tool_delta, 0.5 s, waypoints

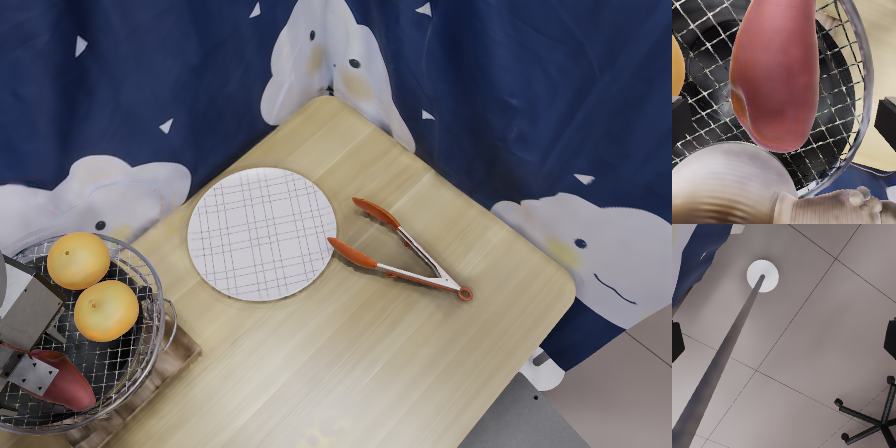R 429 611 522, 5 100 -3, 19 2 98, 82. L -329 614 134, -10 99 4, -40 0 -92, 76. Camera 868, 0 89 46, 100 0 0

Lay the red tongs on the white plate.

R500500500500500500500 L544430470501505498499
